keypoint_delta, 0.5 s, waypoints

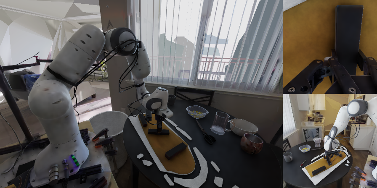R 133 599 688, -1 100 0, 8 0 100, 38. Camera 627, 0 39 92, 100 0 0

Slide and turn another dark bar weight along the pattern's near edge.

R479498494497500539506500459
